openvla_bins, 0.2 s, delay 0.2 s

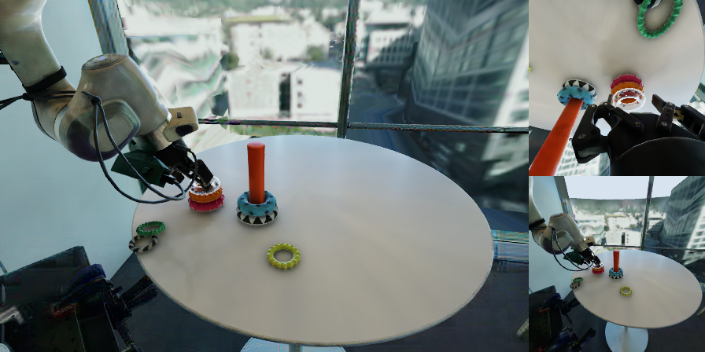R -176 23 711, 24 61 75, -86 -23 45, 88. Camera 420, -3 -88 -47

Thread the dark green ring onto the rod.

105 146 114 83 104 135 255
